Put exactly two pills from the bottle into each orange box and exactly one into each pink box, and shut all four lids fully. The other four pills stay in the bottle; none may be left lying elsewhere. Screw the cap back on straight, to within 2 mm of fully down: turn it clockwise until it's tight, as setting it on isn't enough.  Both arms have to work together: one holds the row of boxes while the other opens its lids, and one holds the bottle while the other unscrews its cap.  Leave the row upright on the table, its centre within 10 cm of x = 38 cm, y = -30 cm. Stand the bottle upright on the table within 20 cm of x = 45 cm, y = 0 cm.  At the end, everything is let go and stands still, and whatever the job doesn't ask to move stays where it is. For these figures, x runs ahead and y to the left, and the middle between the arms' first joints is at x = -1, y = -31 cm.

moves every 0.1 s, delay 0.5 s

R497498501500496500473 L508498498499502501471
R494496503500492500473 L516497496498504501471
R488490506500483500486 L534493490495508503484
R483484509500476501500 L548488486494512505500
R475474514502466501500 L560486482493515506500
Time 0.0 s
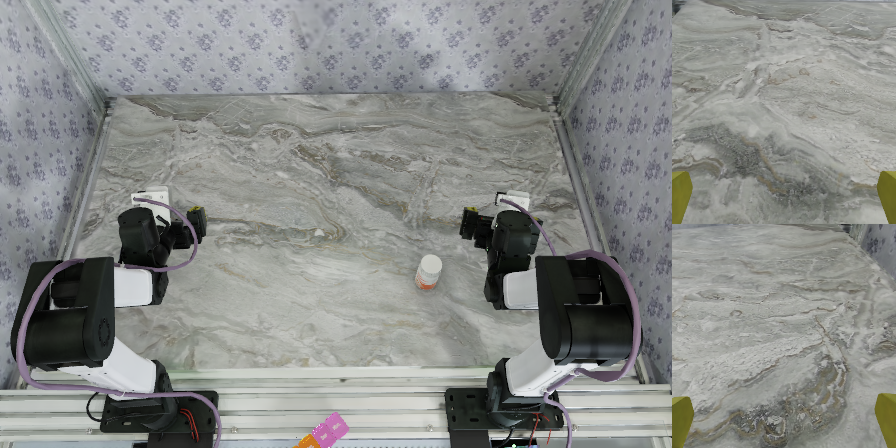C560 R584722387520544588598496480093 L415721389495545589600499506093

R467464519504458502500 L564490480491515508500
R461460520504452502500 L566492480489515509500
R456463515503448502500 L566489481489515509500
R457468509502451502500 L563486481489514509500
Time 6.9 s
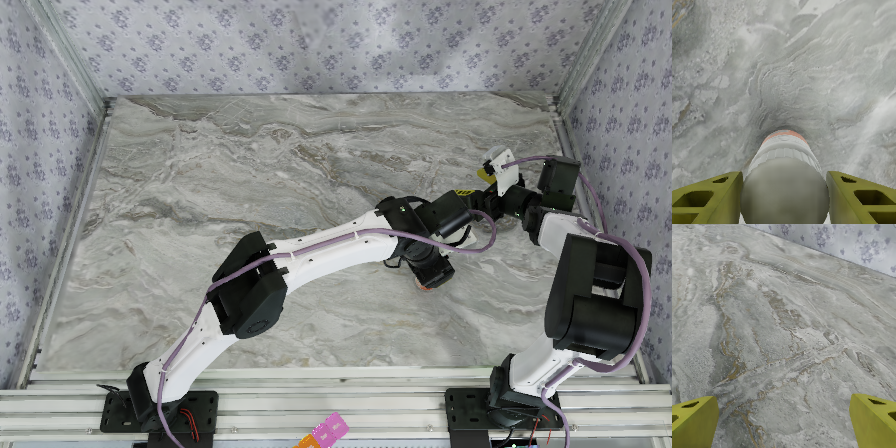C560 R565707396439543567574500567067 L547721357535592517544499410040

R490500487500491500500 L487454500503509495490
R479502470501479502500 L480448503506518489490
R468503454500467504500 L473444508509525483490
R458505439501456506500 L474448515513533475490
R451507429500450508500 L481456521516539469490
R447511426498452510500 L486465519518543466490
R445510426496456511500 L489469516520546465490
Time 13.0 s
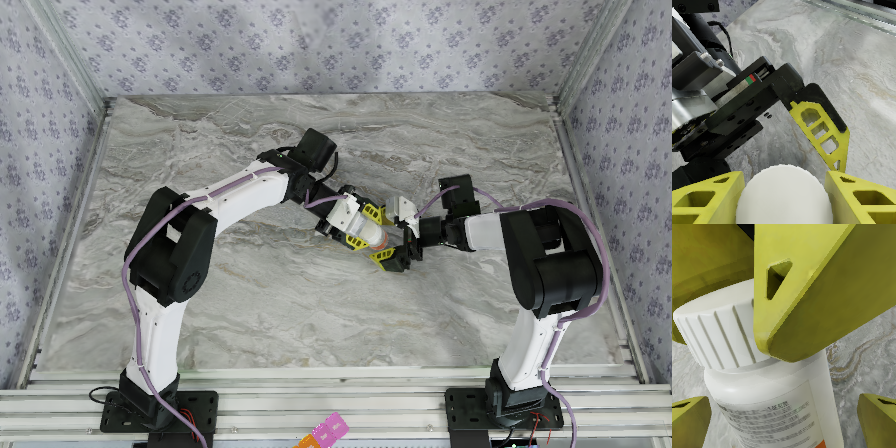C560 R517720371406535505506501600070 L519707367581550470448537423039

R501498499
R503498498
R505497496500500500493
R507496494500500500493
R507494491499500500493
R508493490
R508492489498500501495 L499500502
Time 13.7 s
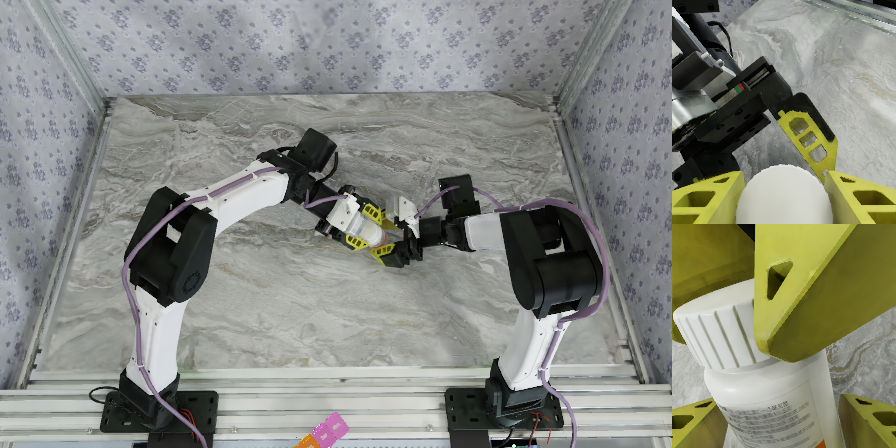C560 R517720371406535505506501600055 L519707367581550470448537423039

R508492489 L499500503
R507493491498500502506 L499501503
R506493492498500502500 L498501503
R506493492497501502500 L498502504
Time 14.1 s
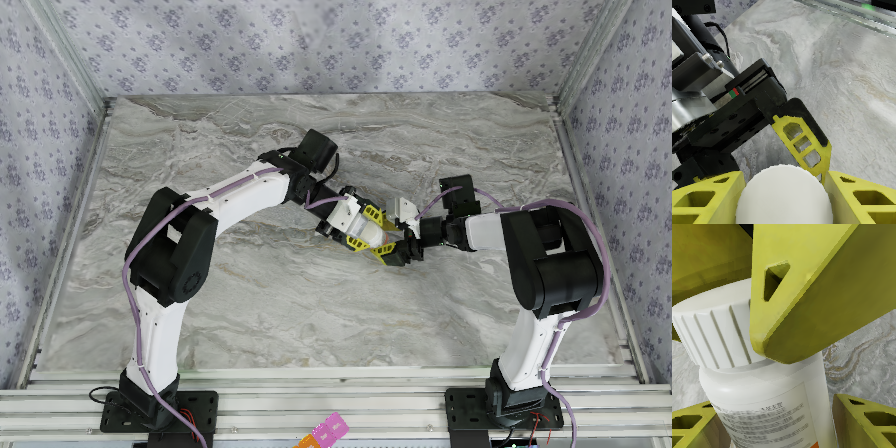C560 R518720370407535505505498600049 L520707366581550469448537423039

R505493492497501502500 L498501504
R505493492497501502500 L498501504
R504494493497500502500 L498502505
R502496495497500502500 L497503506502498502490
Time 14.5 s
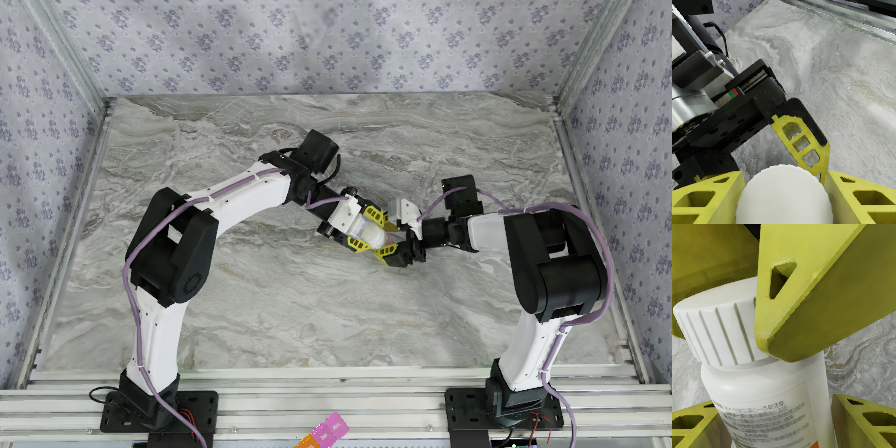C560 R519720370407536505505497600048 L520707365581549468447537424039

R501497496497499502500 L497504507502497502490
R501497496497499502500 L497504507502497502490
R500497496497499502500 L496504506502497503490
R500498497497499502500 L496505506502498503490
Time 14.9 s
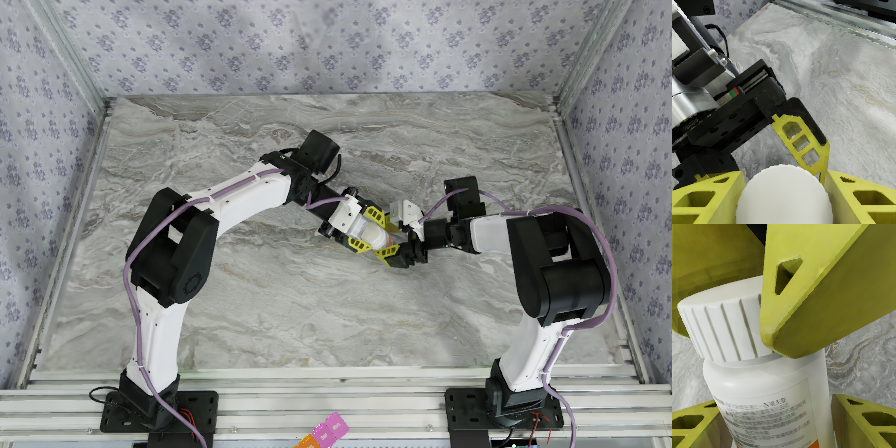C560 R520719369407536506505497600047 L521706365581548467447538424039

R500498497 L495505506502498503490
R499498498 L495505507502498502490
R499498498 L495505507502497503490
R499498498 L495505507503497503490
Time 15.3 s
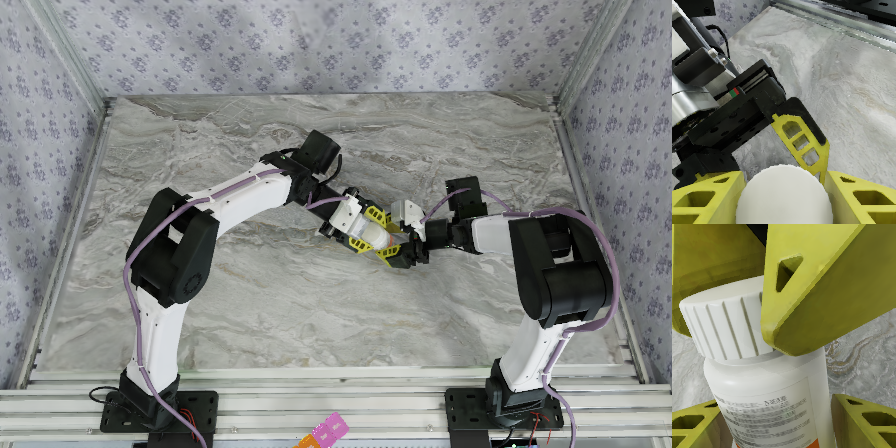C560 R520719368407536506506497600047 L521706364582547466447538424039

R499499499 L495505508503497503490
R499499499 L495505508503498503490
R499498500 L495506508503498503490
R499499500 L495505508503498503490
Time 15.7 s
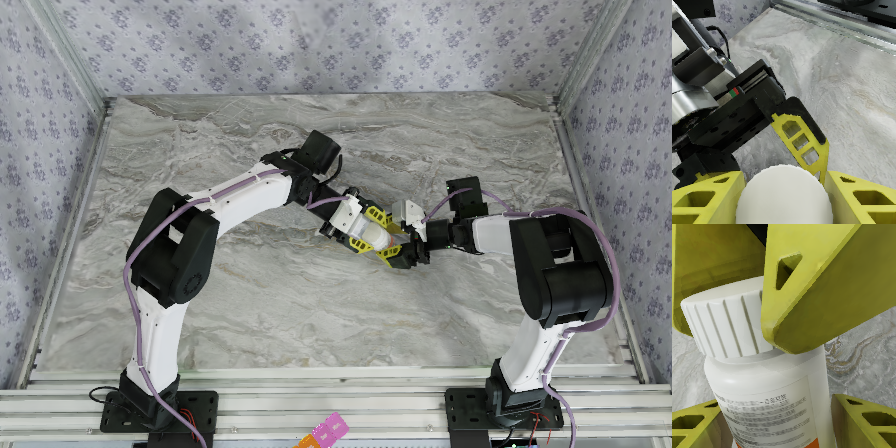C560 R520718368407536506506498600047 L521706364582547466447537424039

L495505508503498503490
L495505509504497503490
L495505509504497503490
L495506509504497503490
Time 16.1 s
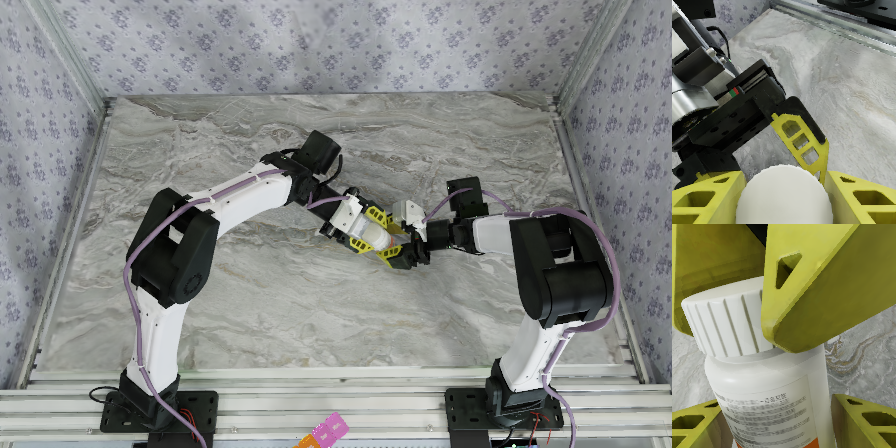C560 R520718368407535505505499600047 L521706364582546466447537424039

R499499501501500500515 L495505509502498500490
R499499501501500500515 L495505508500499498490
R499500502502500499509 L495503507495502491490
R498503503503501497500 L497500503491506484490
R499503503504501497500 L498497502487509478490
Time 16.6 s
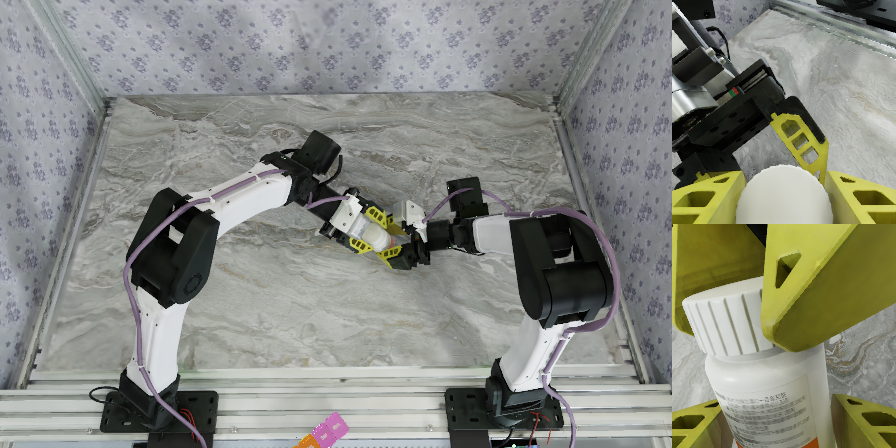C560 R520718367407535505505500600047 L521705364582546466447536423039

R499503504504501497500 L500491499486511474490
R500504504504501497500 L506478493488512472490
R500505504504501497500 L510468488491512473490
R500505504503501497500 L510464485493510477490
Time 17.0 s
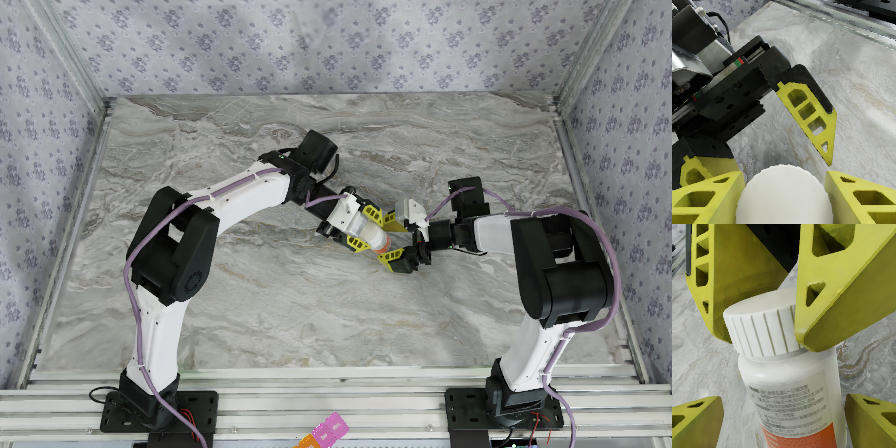C560 R521717367406533504505503600062 L519708366582546466448534422039

R500505503503501497500 L508467487494508482490
R500505503503501497500 L507470487494507484490
R500504503502501498500 L507472488494507485490
R500502502 L507473488495506486490
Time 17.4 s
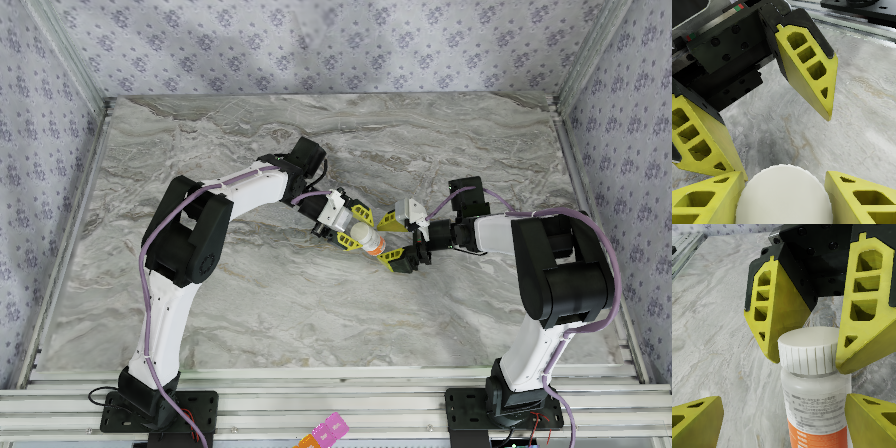C560 R521717367405532503505503600062 L517715370585534460450532419039

L506474489495506487490
L505477491496505489490
L504481493497504491490
L503487493497503494490
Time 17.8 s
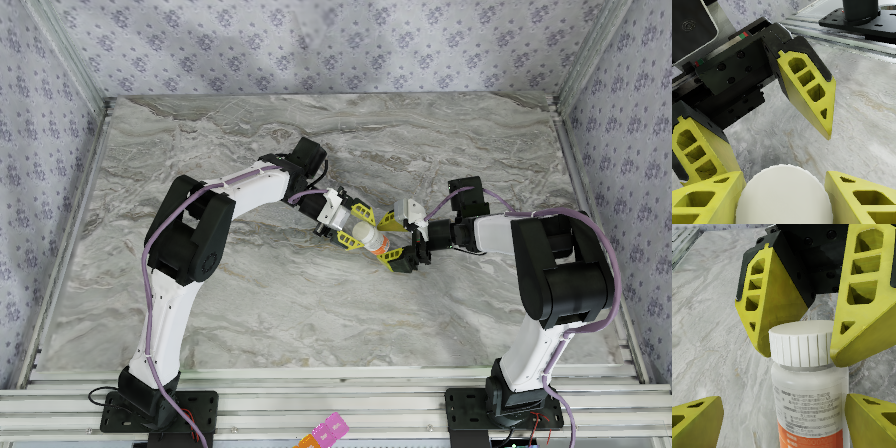C560 R521718367406534505506502600062 L517713369586528458450534420039

R500501498 L502493494497502496490
R500501498 L501497496498501498490
R500501498 L500499498
hold
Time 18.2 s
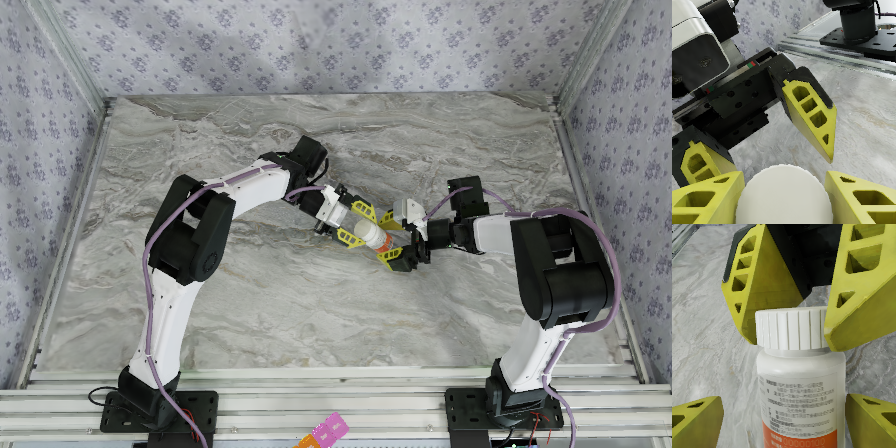C560 R521718368407535506506500600062 L518709369587521455451536421039

L499502499
L499502499
L499502499
hold
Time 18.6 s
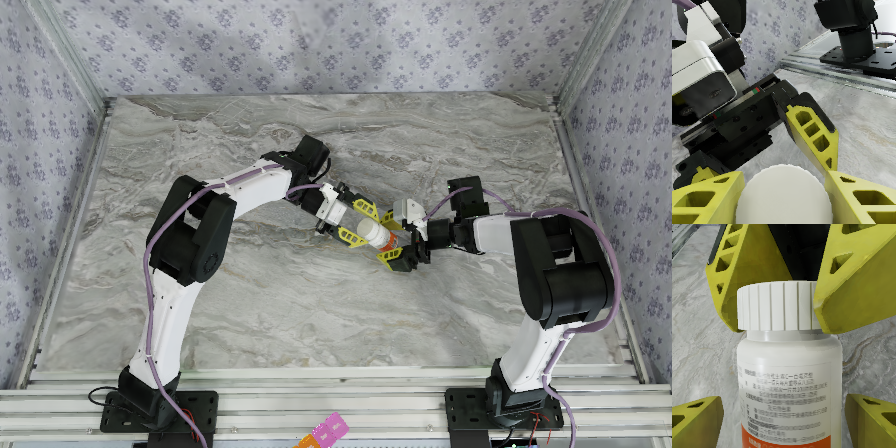C560 R521718368407535506506500600062 L519706367587515453451537422039

hold
hold
hold
hold
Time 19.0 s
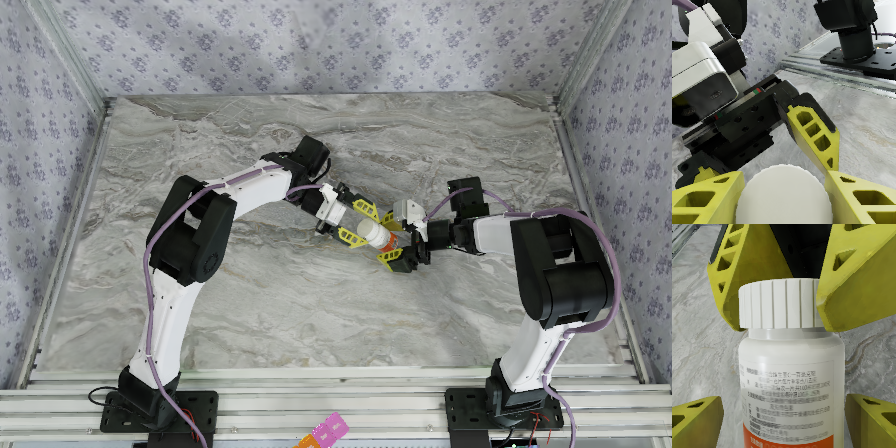C560 R521718368407535506506501600062 L519706367587515452451537421039

hold
R500500500500500500460
R500500500500500500460
R500500499500499501460
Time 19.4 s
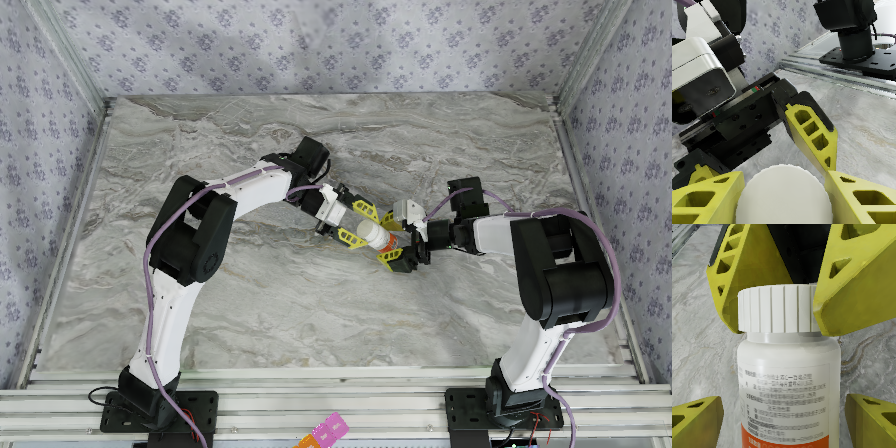C560 R521718368407535506506500600062 L519707367587515452451536421039

R500499499499499501460
R500499499499499501460
R500499499499499501460
L500499501502500500518
L500499501502500501518
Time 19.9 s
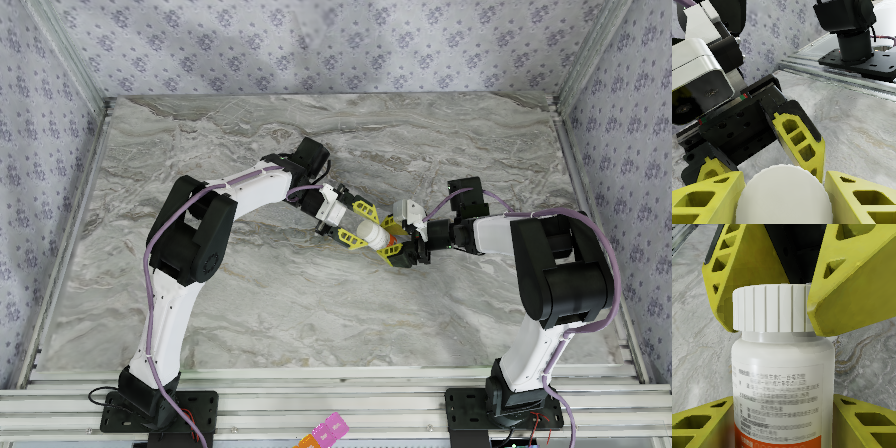C560 R521718368407535506506500600042 L519707367587514452450535421039

L500499501501500501516
hold
R500502502 L500498501
R501502503 L500497501
R501502503 L499498501502498504513
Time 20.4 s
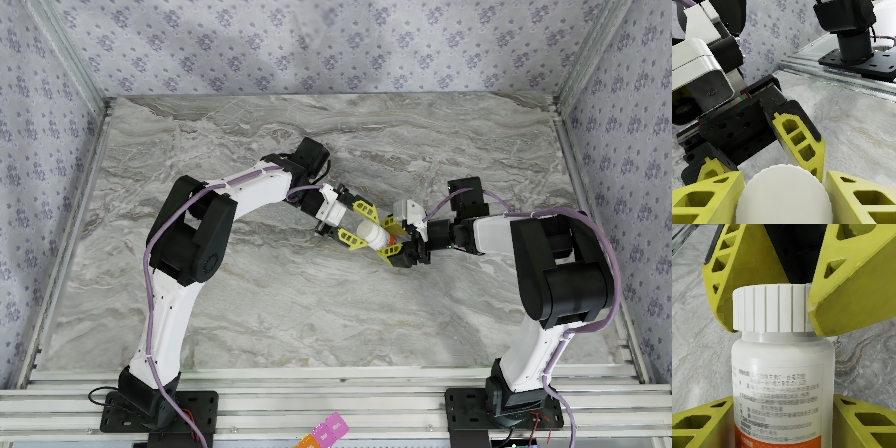C560 R520718368406535506506500600042 L519707367587515452450536421047

R500501503 L498501501505496508513
R500501503 L496502502510492516507
R500501503 L495505502514489523500
R500501503 L495509503518486529500
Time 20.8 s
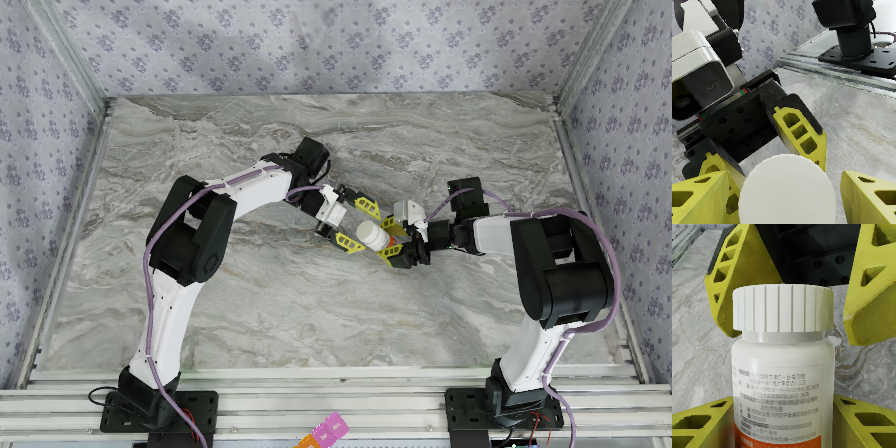C560 R520717367406533504505500600042 L519707367587516452450536421055

R501501502 L496514504519484533500
L496520505519483534491
L495525507518481535491
L493528506513482531494
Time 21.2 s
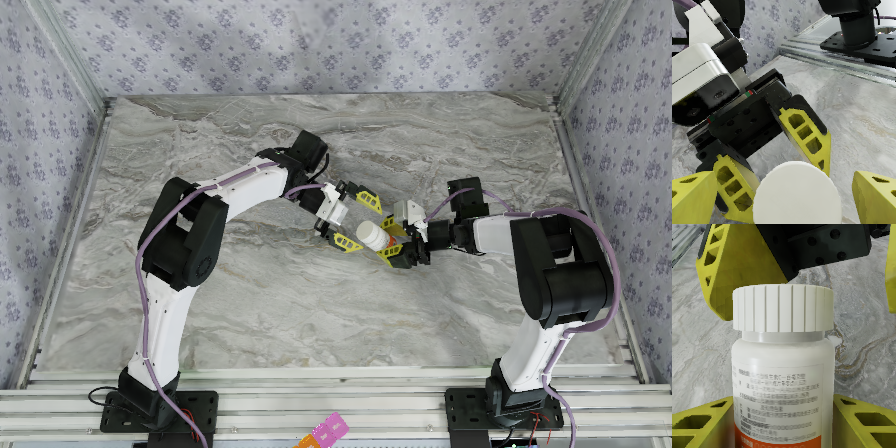C560 R520718367406534504505500600042 L518704367587526458450539422067

L492527507510484526500
L491522507505488517500
L491517507502491511500
L494511506500493506500
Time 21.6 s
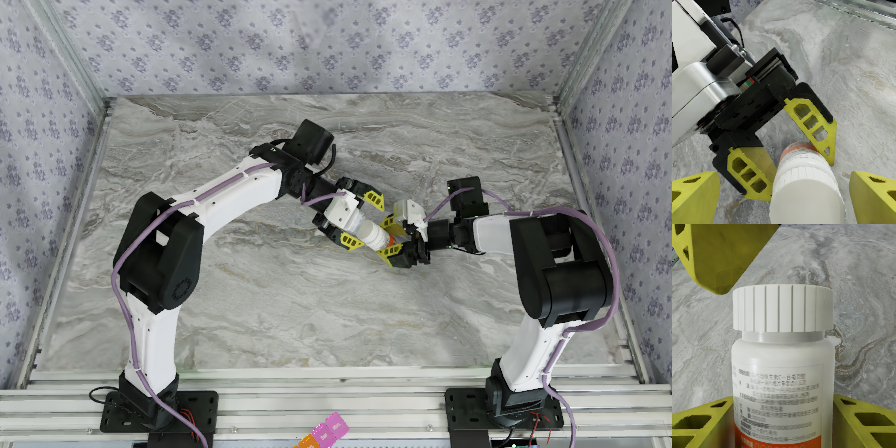C560 R520718368406534504505500600042 L519701367579557477448544427062

L496508504500495503500
L498507503499496502500
L499506502499497501500
L500506501
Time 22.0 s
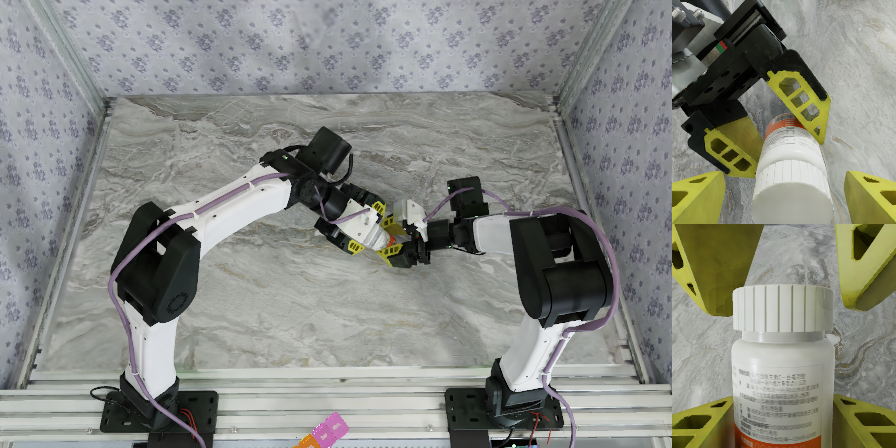C560 R520718368406534505505500600042 L518706367566575492446540426059

L500505501
L501503501
L502501502
L502500502
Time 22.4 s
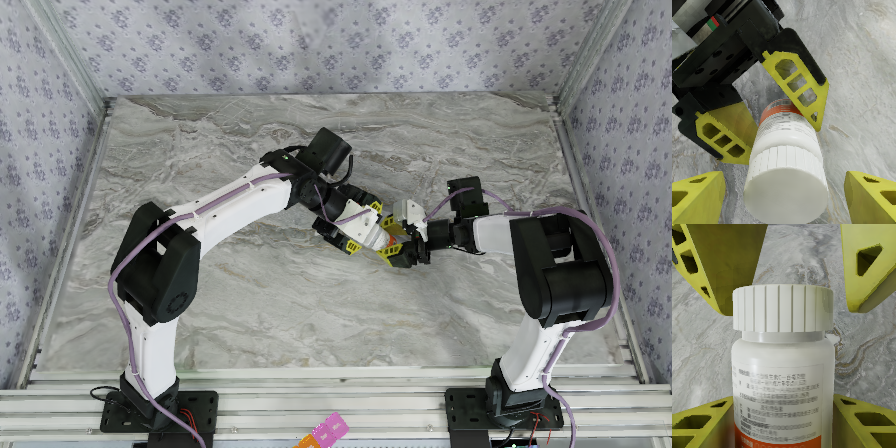C560 R520718368406534505505500600042 L516707368563577495447538424059

L502500501
hold
hold
hold
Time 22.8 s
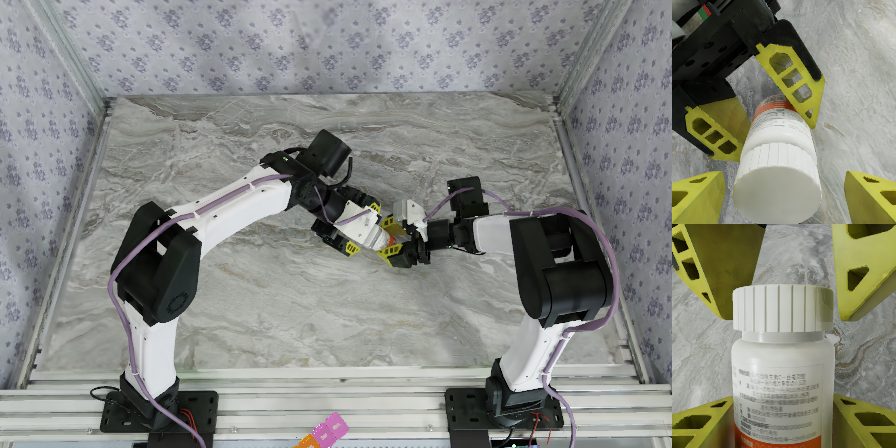C560 R520718368406534505505500600042 L516708368562578495448536423059

hold
L500501500500500500460
L500501500500500500460
L500501500500500500460
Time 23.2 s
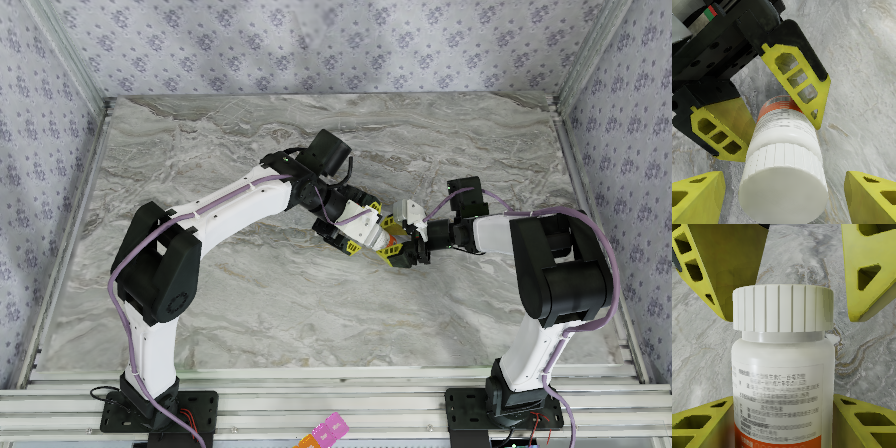C560 R520718368406534505505500600042 L516708369563578495448537423059

L500501499500500500461
L500501499500500500461
L500501499500500500461
L500500499491490501490
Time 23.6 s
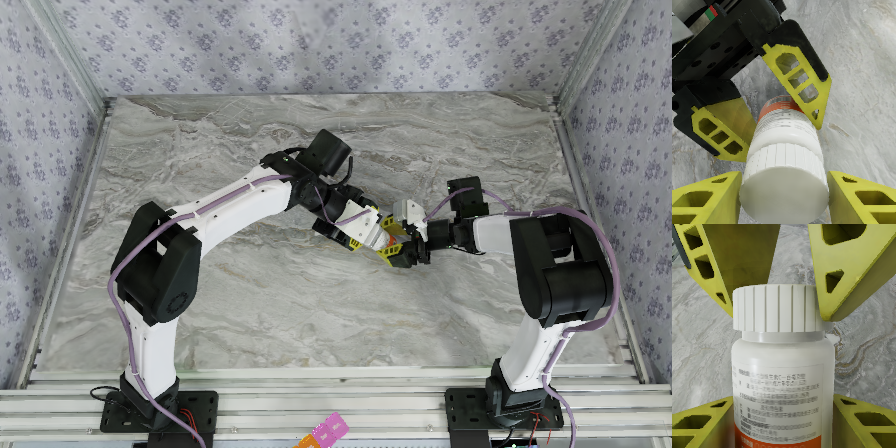C560 R520718368406534505505500600042 L516708369563578495448537423040

L500500500482479501490
L500499500468463502490
L500500501458450503490
L500499501451442503490
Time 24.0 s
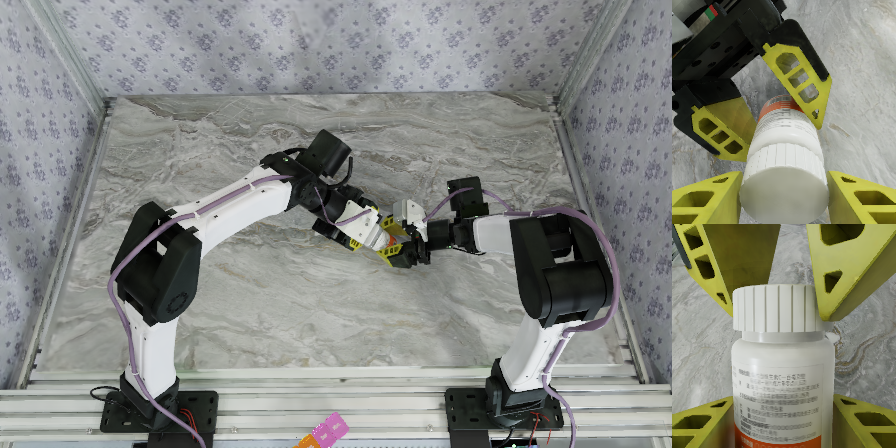C560 R520718368406535505505500600042 L516708369563577496448538423040

L500499502448439503490
L500499502449440503490
L499499502450441503490
L499498503458451503490
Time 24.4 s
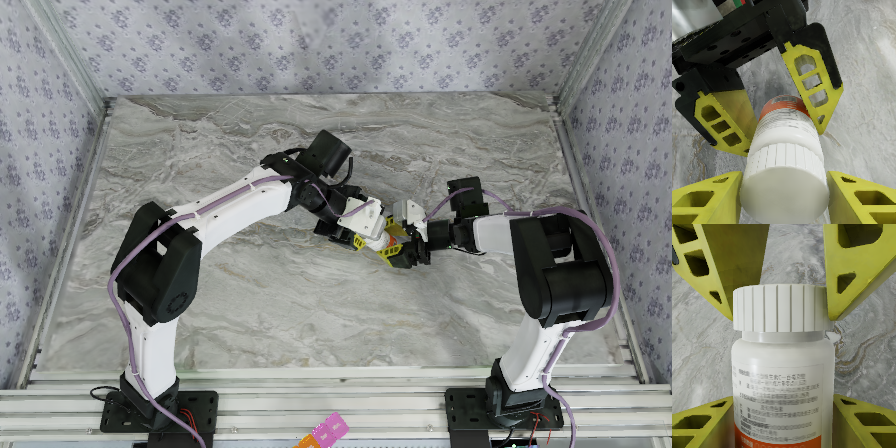C560 R521718368406535505505501600042 L516708369563577496465523409040

L498497502466460502490
L497496503478474502490
L496495502486485501490
L495492502492492501490
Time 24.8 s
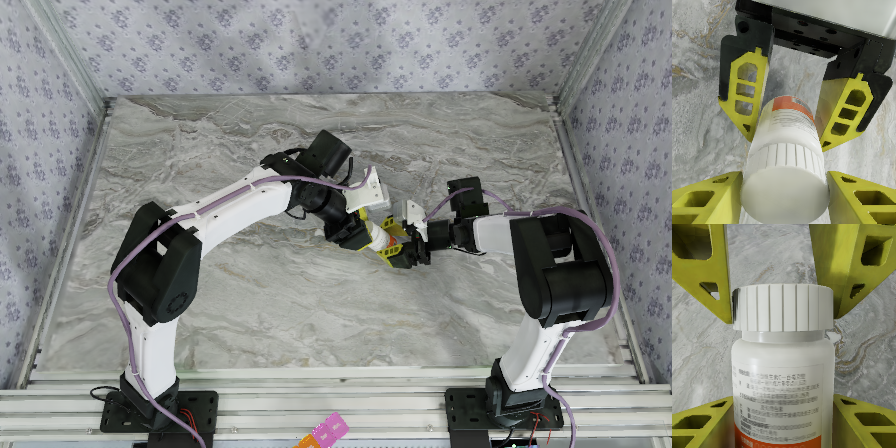C560 R521718368406535505505501600042 L516709368563577496521477405040

L493490501495496501490
L491487501497498500490
L489484502
L490484502
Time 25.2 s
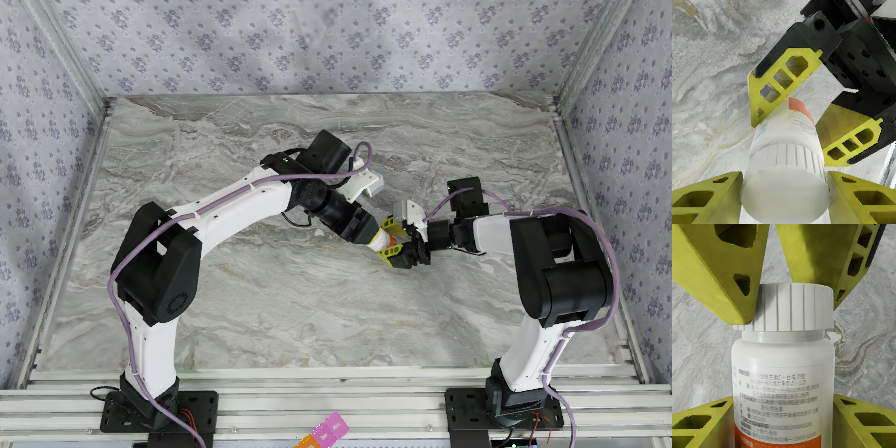C560 R521718368406535505505501600042 L516709368563577496553453429040

L491486502
L493488502
L494489502
L494489502
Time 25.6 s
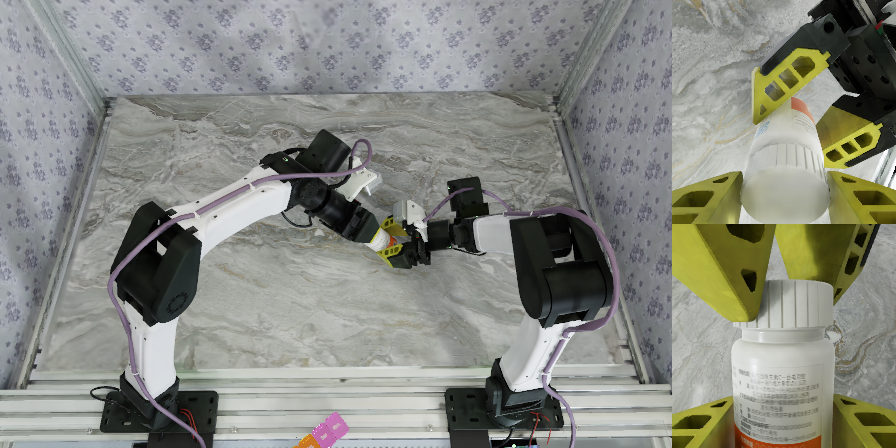C560 R521718368406535505505501600042 L515708368563577496556451433040

L494489502
L495491502
L498493501
L503493501
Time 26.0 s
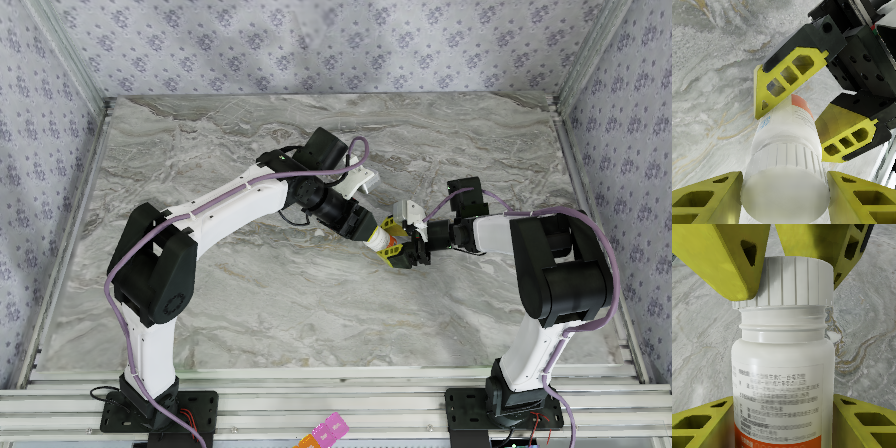C560 R521718368406535505505501600042 L514707368563577496556451433040

L505493501502501498490
L504495501502501498490
L503497500
L503499500
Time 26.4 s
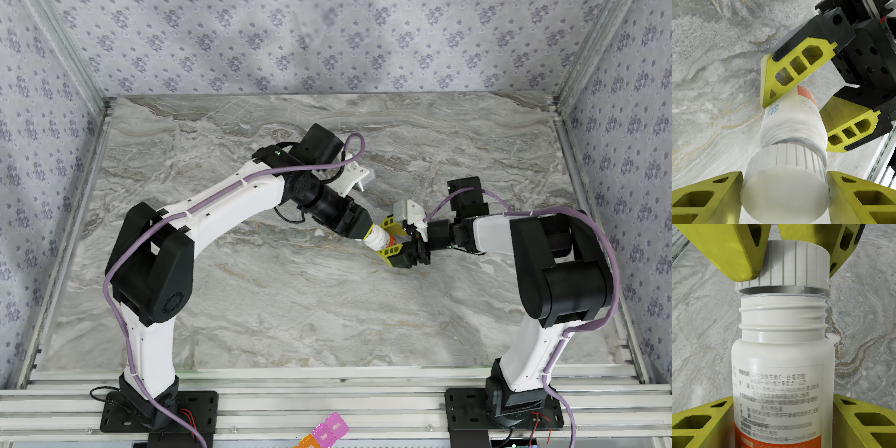C560 R520718368406534505505500600042 L512706368562578495558450436040

L503500501
L503500501
L502501501
L502501501
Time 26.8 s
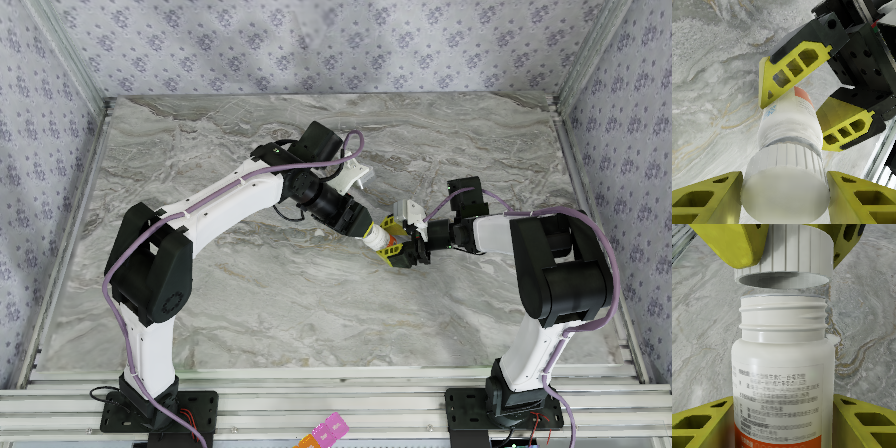C560 R520718368406534505505500600042 L512705368563578495558449436040

L502500502
L501501501
hold
hold
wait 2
